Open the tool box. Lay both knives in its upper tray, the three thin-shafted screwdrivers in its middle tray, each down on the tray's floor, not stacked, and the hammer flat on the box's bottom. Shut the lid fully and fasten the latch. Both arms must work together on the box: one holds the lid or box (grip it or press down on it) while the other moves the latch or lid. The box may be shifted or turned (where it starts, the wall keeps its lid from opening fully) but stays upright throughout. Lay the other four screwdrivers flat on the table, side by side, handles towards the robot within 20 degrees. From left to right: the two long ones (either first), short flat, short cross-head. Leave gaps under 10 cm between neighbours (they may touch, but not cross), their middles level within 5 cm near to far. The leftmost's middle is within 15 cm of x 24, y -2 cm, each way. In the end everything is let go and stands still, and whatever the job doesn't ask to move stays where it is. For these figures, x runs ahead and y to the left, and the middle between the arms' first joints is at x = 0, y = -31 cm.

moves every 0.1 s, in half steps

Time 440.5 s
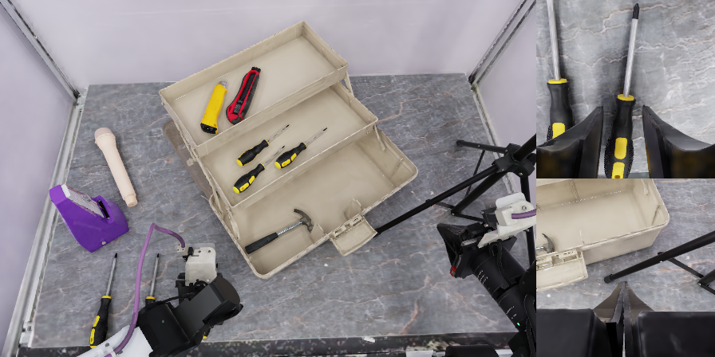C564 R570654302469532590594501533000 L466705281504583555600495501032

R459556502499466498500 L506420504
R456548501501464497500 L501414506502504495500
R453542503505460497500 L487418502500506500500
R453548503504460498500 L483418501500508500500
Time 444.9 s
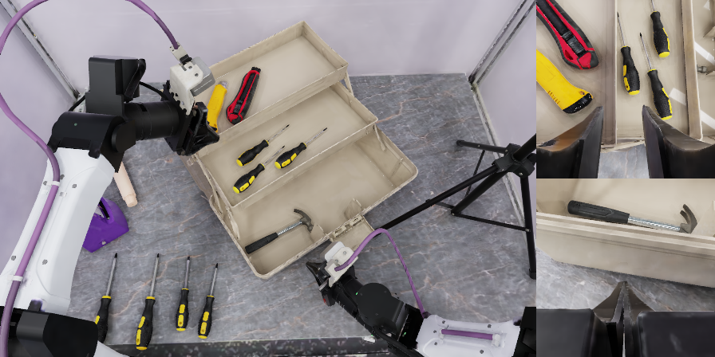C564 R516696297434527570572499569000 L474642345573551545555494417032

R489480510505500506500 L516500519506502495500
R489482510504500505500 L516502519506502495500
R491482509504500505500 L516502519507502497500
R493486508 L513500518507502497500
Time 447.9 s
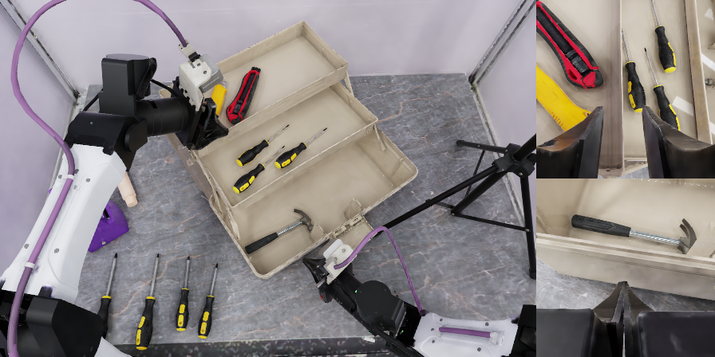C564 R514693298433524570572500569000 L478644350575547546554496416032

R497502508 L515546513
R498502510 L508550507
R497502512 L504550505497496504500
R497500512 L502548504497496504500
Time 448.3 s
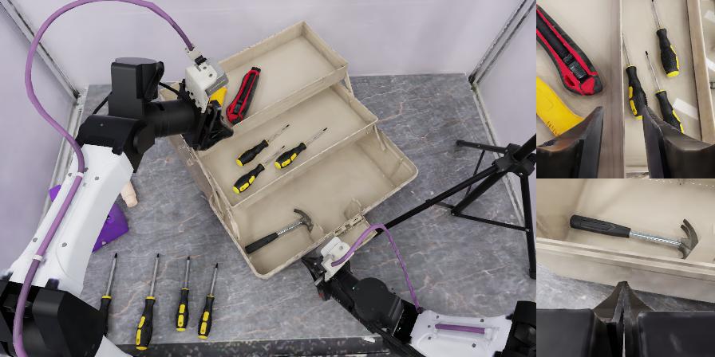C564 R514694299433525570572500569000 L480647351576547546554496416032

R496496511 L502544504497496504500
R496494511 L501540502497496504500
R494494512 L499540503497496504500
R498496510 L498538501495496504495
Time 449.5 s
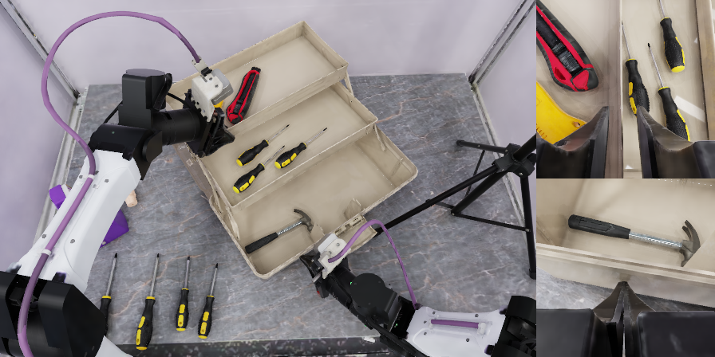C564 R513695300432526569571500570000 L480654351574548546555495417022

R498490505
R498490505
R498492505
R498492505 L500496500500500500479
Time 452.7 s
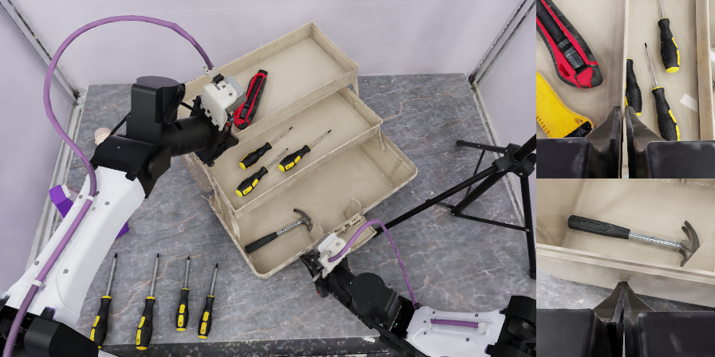C564 R513695301432526569571500570000 L485649344570550551559500419003

R499494503 L562468406494510492498
R499494503 L561480409494510492498
R499494503 L558490412494510492498
R499494503 L557500415494508492498
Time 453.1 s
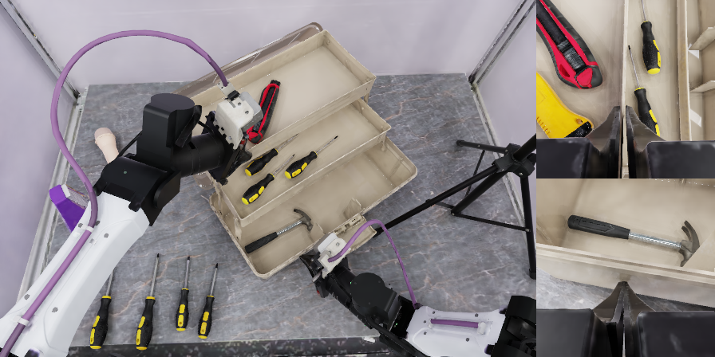C564 R513695301432526569571500570000 L492646334571549551558501419003

R499494503 L556508418492508493498
R499494503 L555516420493508495498
R499494503 L553522421491508495498
R499494503 L551528427491508495498
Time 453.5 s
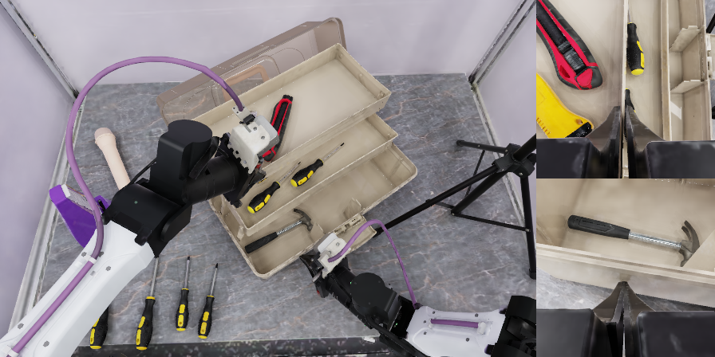C564 R513695301432526569571500570000 L498647324571548551558501418003

R499494503 L548532433489506496498
R499494503 L538528449490506498498
R499494503 L531528459490506498498
R499494503 L527528465490506498498
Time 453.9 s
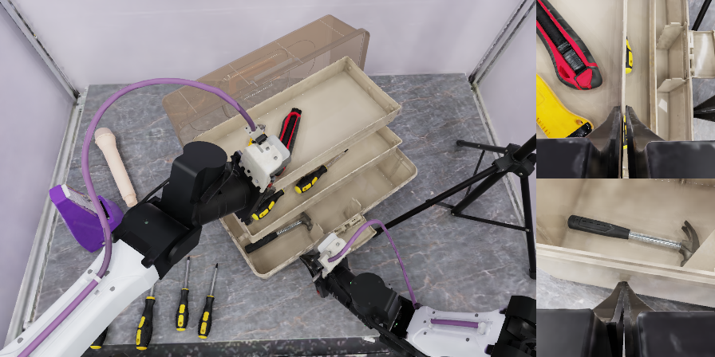C564 R513695301432526569571500570000 L502650318572548551557501418003

R499494503 L527530467490506498498
R499494503 L527532467490506498498
R499494503 L525534468490506498498
R499494503 L524536471490506498498
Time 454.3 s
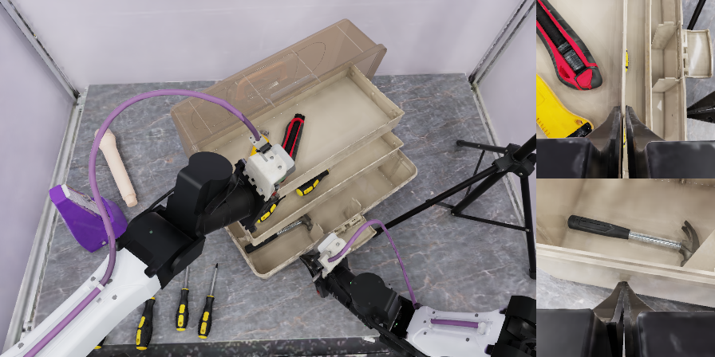C564 R513695301432526569571500570000 L503651316572547551557501418003

R499494503 L521534474491506500498
R499494503 L521534474489506501498
R499494503 L520536477489506501498
R499494503 L518534478489506501498
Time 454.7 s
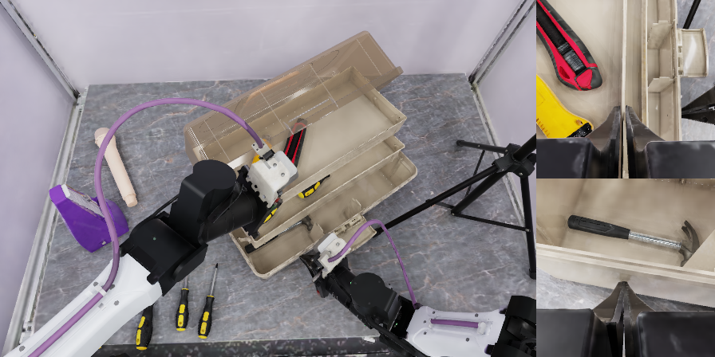C564 R513695301432526569571500570000 L504653314573546551557500418003

R499494503 L517534481489506501498
R499494503 L516534481489504501498
R499494503 L514530487490504503498
R499494503 L514530487490504503498
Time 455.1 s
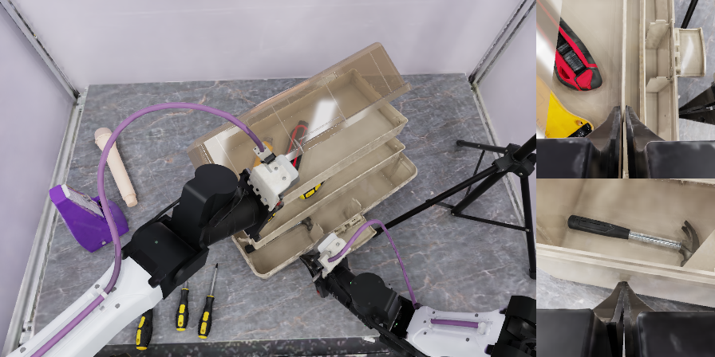C564 R513695301432526569571500570000 L505653313573546551557500418003

R499494503 L514530487490504503498
R499494503 L514530487490504503498
R499494503 L514530487490504503498
R499494503 L514530487489506501498
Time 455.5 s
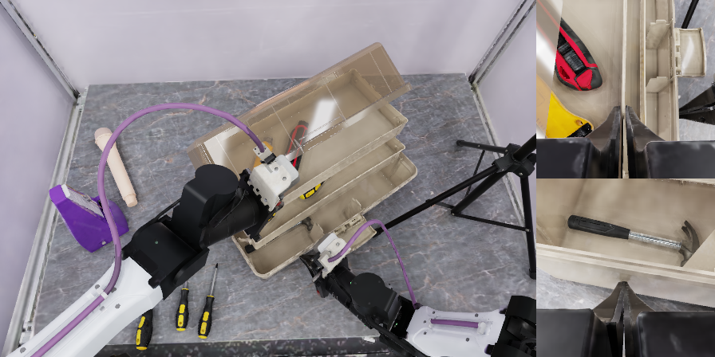C564 R513695301432526569571500570000 L505653313573546551557501418003

R499494503 L514530487489506501498
R499494503 L514530487489506501498
R499494503 L512526488492504506514
R499494503 L513522489495504509506
R499494503 L510516493502504513510
R499494503 L503506501509502518500
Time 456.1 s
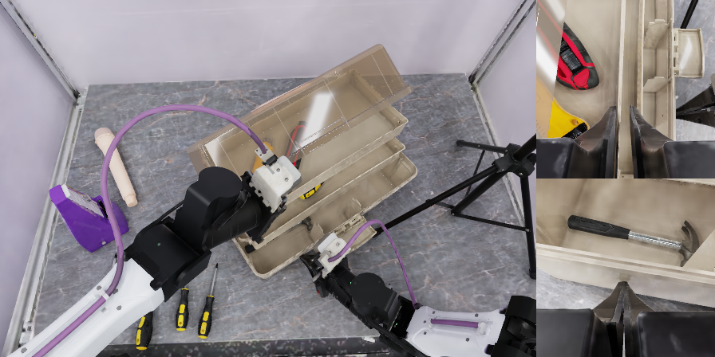C564 R513694301432526569571500570000 L506654312572547552558500419012

R499494503 L504500500512504521512
R499494503 L501494506516502524509
R499494503 L498488510518504524512
R499494503 L495482518522502523506
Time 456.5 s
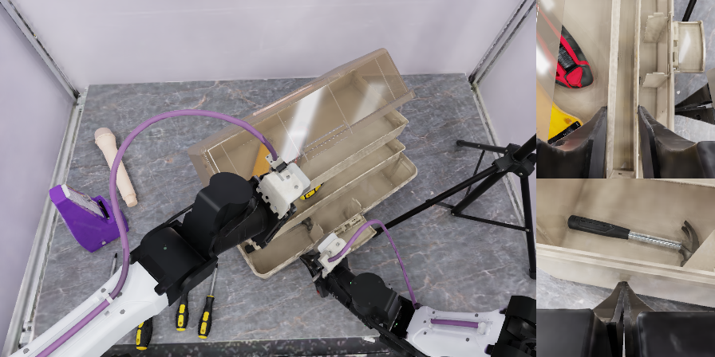C564 R513694301432526569571500570000 L507655310569550552558505419026

R499494503 L493480519520502519500
R498496501 L493478523519502516500
R498496501 L495478522517502512500
L498476523516502510500
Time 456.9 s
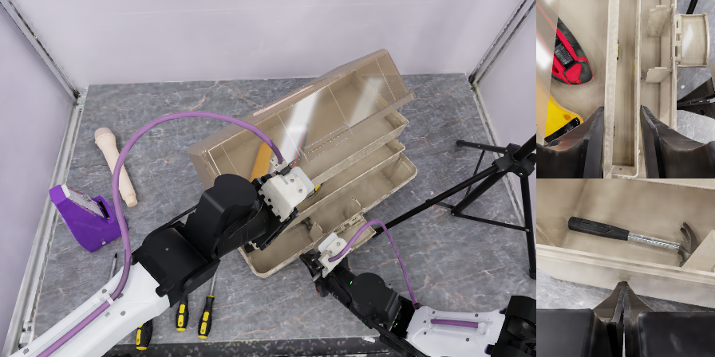C564 R513694301433525569572500570000 L506655310567552553558508419028

L498476523517502507500
L500476522517502507500
L500476522516502506500
R501504497 L501478520515502504500
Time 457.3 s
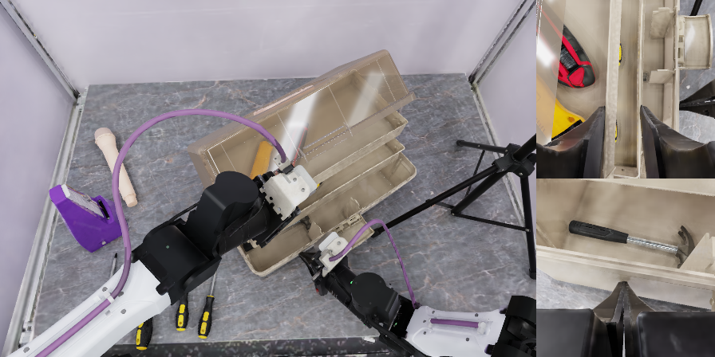C564 R513692302433523570572500569000 L506654311566552554557512419028

R502508495 L500486513510502502500
R504512494496496495500 L500494509507500501500
R504514494496496495500 L499496507
R504514494496496495500 L499496507
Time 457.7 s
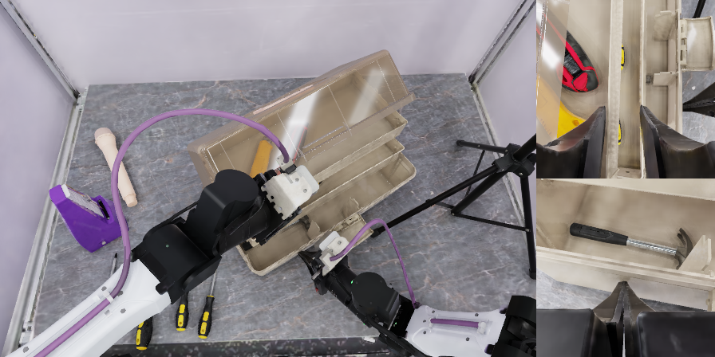C564 R512692302432522570572500569000 L506653312566551555555515418028

R505514491496496495500 L500496504
R505514491497496495500 L500496504
R505514493497498495500
R505514493497498495500
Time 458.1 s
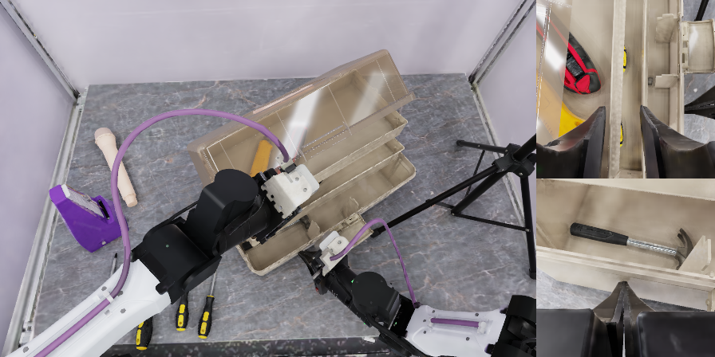C564 R512692302432522570572500569000 L506652313566550556556516419028

R505514493497498495500
R505514493496498495500
R505514493496498495500 L499504498
R504514494496498495500 L499504498
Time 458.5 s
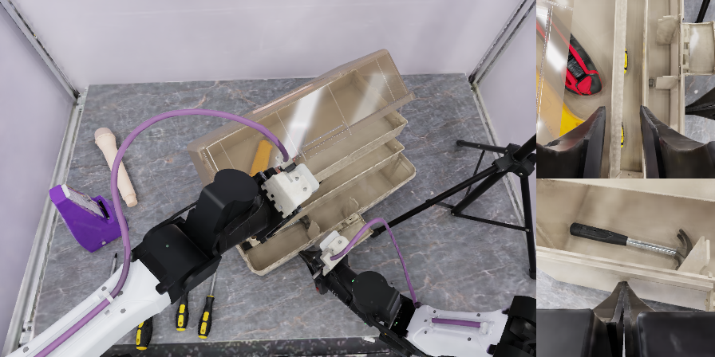C564 R513692302432522570572500570000 L506652313566550556556516419028

R503514492 L499504498
R504516494 L499504498
R504514494 L499504498
R504512494 L499504498
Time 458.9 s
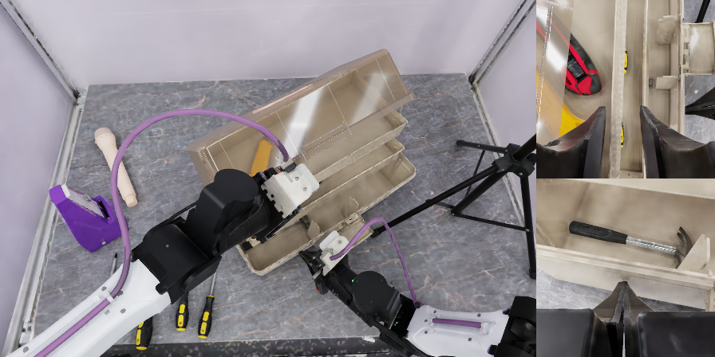C564 R513692302432523570572500570000 L506652313566550556556516419028

R502512495 L499504498
R502508495 L499504498
R501506497 L499498498
R501506497 L499494498502500504500
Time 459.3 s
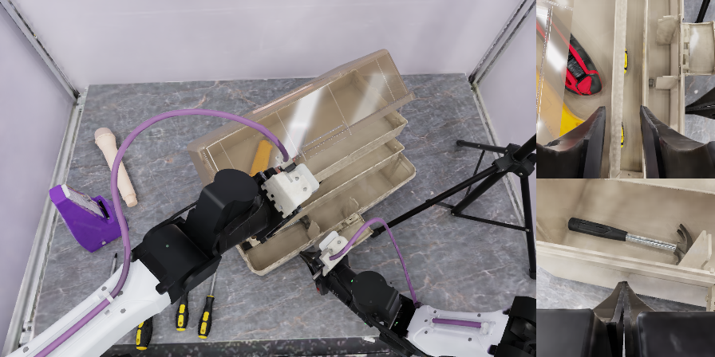C564 R513693302432524570572499570000 L506652313566550556556516419028

R501504497 L499482498506498508500
R501504497 L499470498511498513500
R506502488 L496462502520496519500
R513500481496500497500 L495458504528496526500
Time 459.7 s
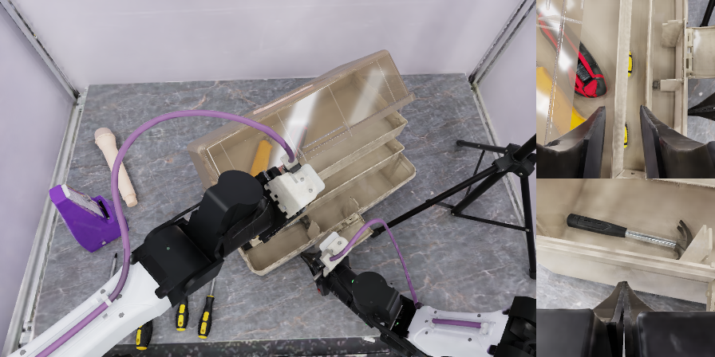C564 R514694301433525569572499570000 L507648313564549560557523421028

R529496459493500495500 L491470509532494535495
R544488444492500493500 L486476513537492540495
R538492453492502493500 L486484513529494533500
R555502463488506488500 L485490516526492532500
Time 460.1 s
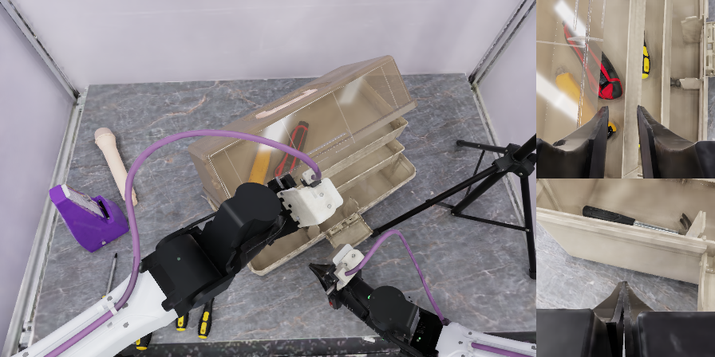C564 R518689294430524567569500572000 L507646313556548568554541426023

R571516468482508482500 L484488519528492531500
R579522467481506478500 L487488519529492528500
R586502481483506484500 L486486522532490529492
R591510496482504482500 L487488524534490530492
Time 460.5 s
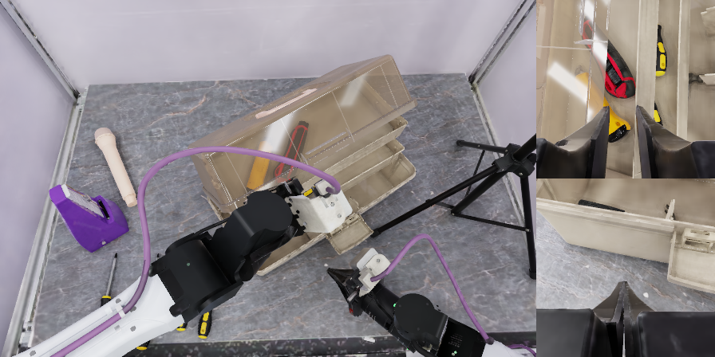C564 R528684291433526569572501570000 L507645314550545574550555433018

R587520501481502478500 L486494522532490529494
R575504509485496483500 L489502519530492530500
R561486513489490487500 L487500519530492530500
R556466524494488492500 L489498519530490530500
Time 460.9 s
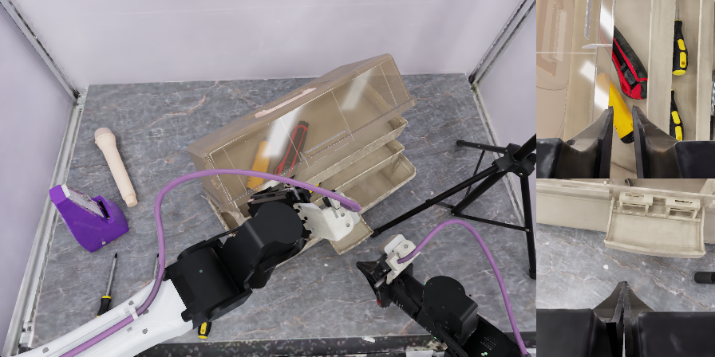C564 R543685295440535572577500564000 L507645316543540581544569442015

R553450528498486496500 L490500516533490531494
R545442525502480499500 L492500515533490531494
R537442522503478501500 L491498513533490531495
R529434519504482503500 L494498512531492532500
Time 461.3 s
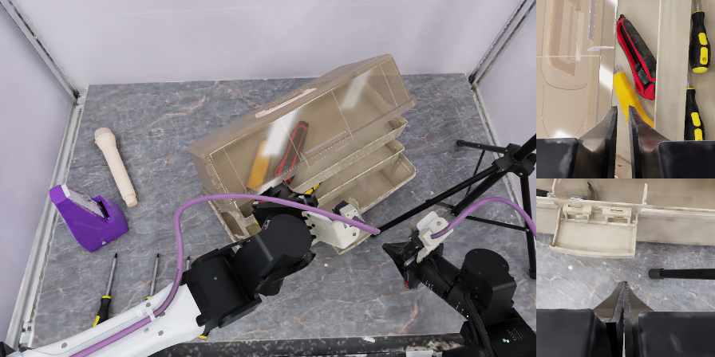C564 R555678302442536573579500562000 L506645318536533587537581454008

R523424516504486503500 L494498512533492531500
R518418514506492504500 L494498510530492530500
R515412513509498505500 L495496509529492528500
R513424509506504504500 L496494506528492526500
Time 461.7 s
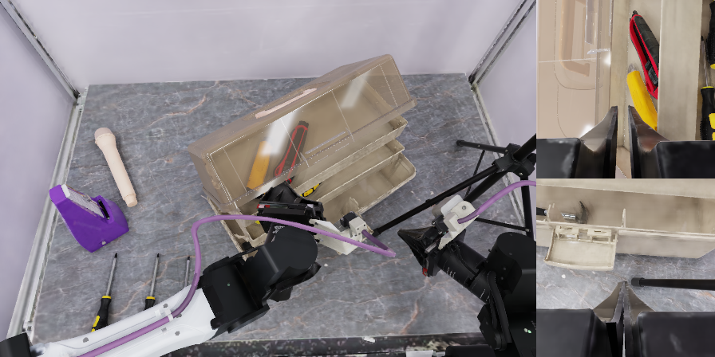C564 R559667305442533574579499562000 L506646319531525592527590466007

R511434508502506504500 L498494505525492524500
R508440507502506504500 L497494504523494520500
R508452507499506503500 L499494503517494516500
R510462506499508503500 L499496503519496517493
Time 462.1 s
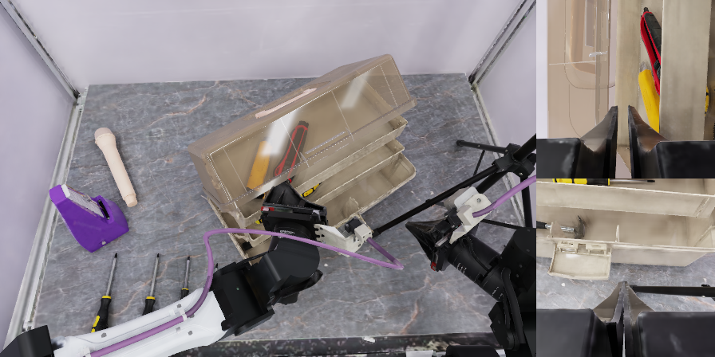C564 R560660306443531576580498560000 L506646320527519595520595476005

R510466506497508504500 L503496501520494519493
R511468508497510504500 L504500500521496521500
R511466510500510504500 L506504499519496522500
R510472511499508503500 L504502500515496517500
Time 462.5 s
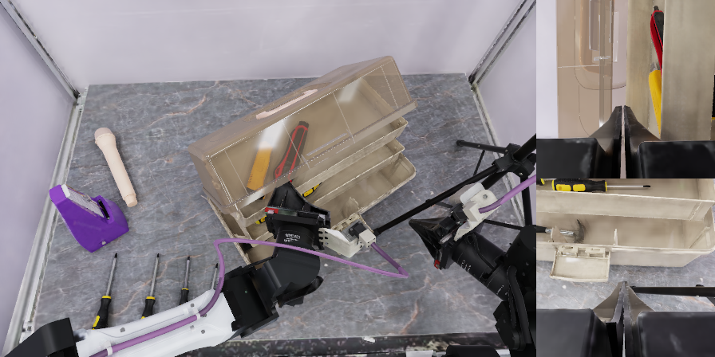C564 R561657306444530577581499559000 L507646320524512596514598485000

R509478509499508503500 L506502499521496521500
R508480507499506503500 L509504500526494527500
R505482506499506503500 L510504497526496527500
R505482506 L508502498523496525500
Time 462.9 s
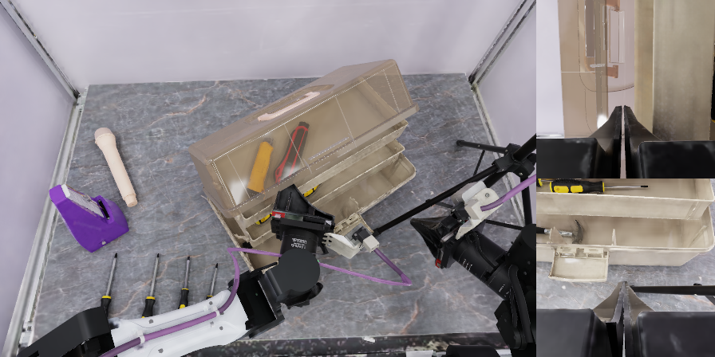C564 R561657306445531578582499558000 L508648321521504598504600495000

R505482506 L503492496517498516500
R503484507 L501486497511498510500
R502492504 L501488497507500505500
R501498502 L501490497504500505500
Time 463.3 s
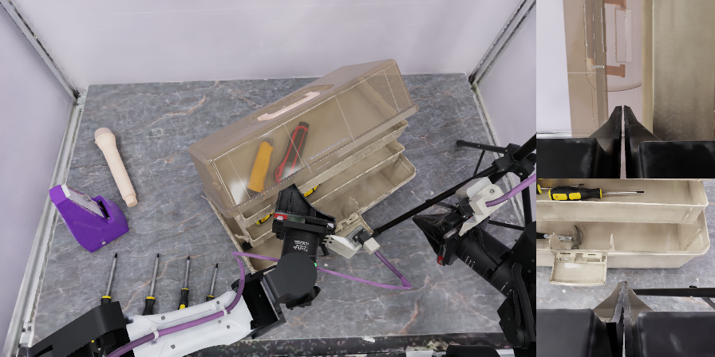C564 R562655307446530579583500556000 L508648321519500598500600500000

L503494496
L503496496
L503498496
L503498496
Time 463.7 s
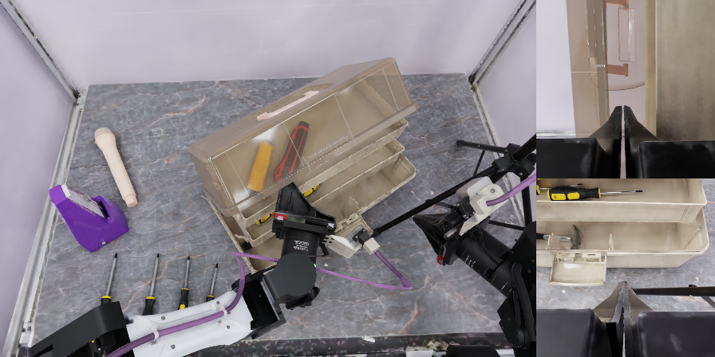C564 R562655307447530579583500556000 L508647321519499598499600501000

L504500498
hold
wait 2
L505506496
L506508490
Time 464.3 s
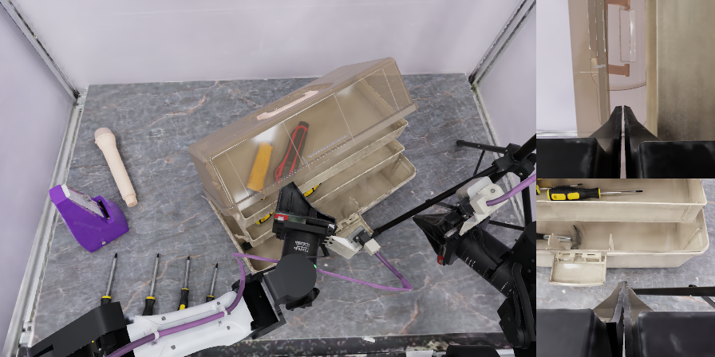C564 R562655307447530579583500556000 L509647320520499598499600501000

L511514481500504500500
L513520476
L512528474
L510530475498502501500
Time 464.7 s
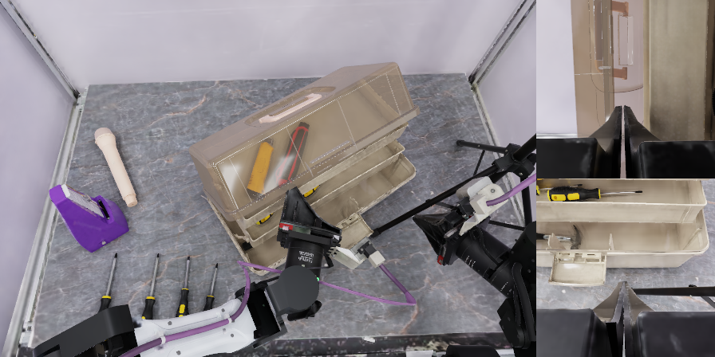C564 R562655307447530579583500556000 L511649316522498597499600502000

L509530478
L507528481
L506528484497498499500
L505532487
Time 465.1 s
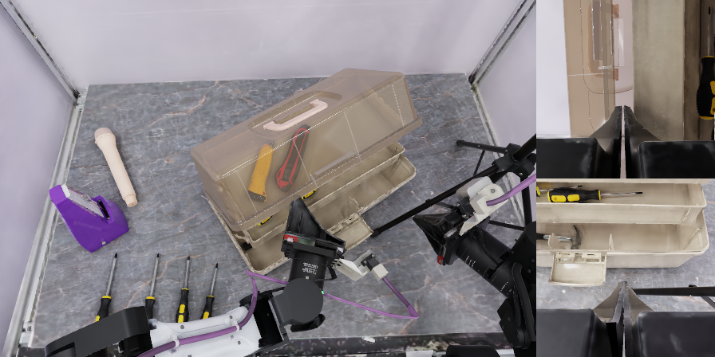C564 R562655307447530579583500556000 L513653313524499597498600502000

L503538488495498498500
L503542488494498496500
L505552487491496495500
L504560485489496492500
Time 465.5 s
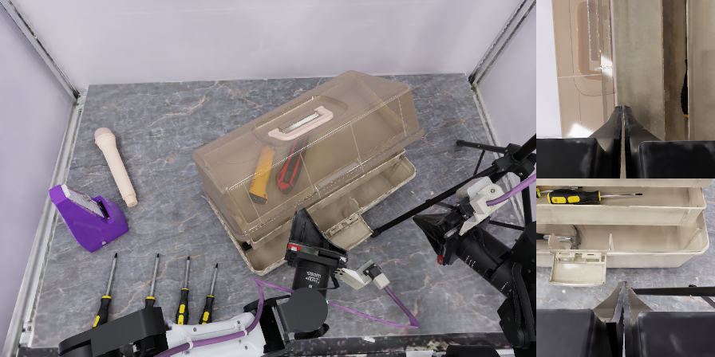C564 R562655307447530579583500556000 L515658311524501597497600500000

L505570482487496491500
L506576480486496489500
L505576482485494487500
L501578484484494485500
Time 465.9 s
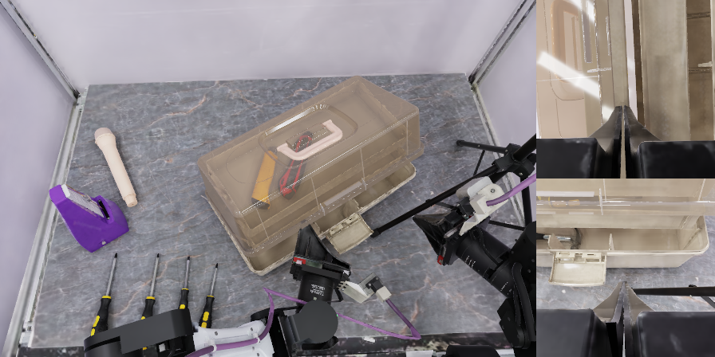C564 R562655307447530579583500556000 L517668307525506597499600494000

L498570487484492485500
L496562491483492488500
L496550491484492490500
L497538488487492491500
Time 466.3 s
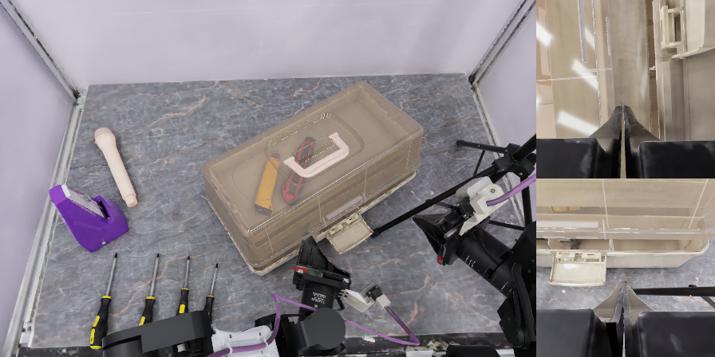C564 R562655307447530579583500556000 L519677304526512596503599487000

L499526485489490492500
L504518480492490493500
L507510477492490493500
L512498474494488492500
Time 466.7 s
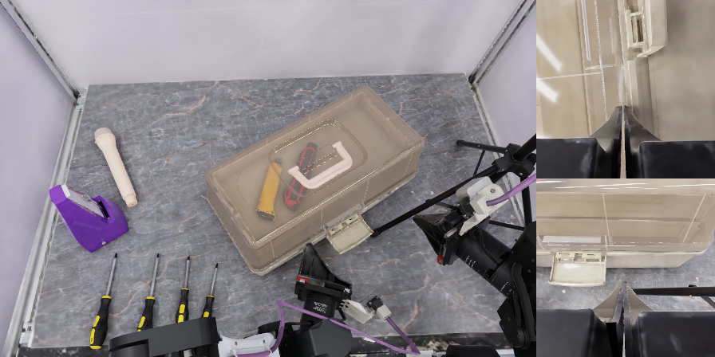C564 R562655307447530579583500556000 L520682300527517595502598482000

L521490465494486487500
L528492456491486486500
L521522457488488493500
L512548465485490496500
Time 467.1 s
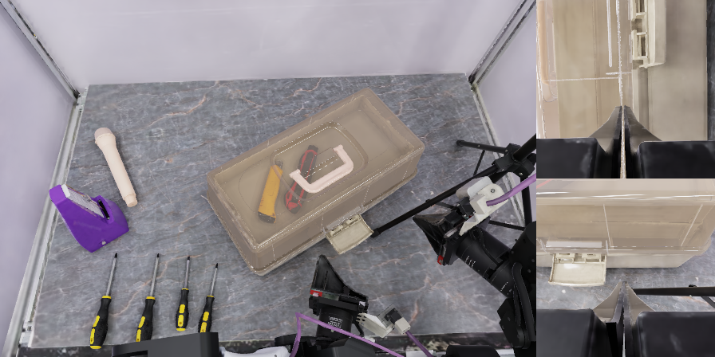C564 R562655307447530579583500556000 L526680293527517595511597479000

L499548485489488501500
L490556498490488503500
L490548503494490501500
L495542503495490498500
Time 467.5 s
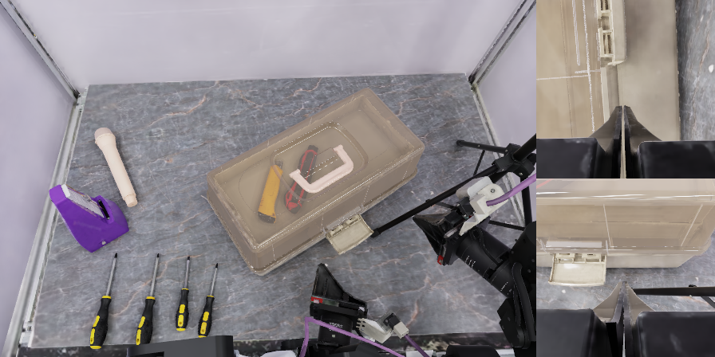C564 R562655307447530579583500556000 L526688291525522594510596475000

L495538504495492498500
L495532504496492495500
L498524505496492495500
L498522505496492495500
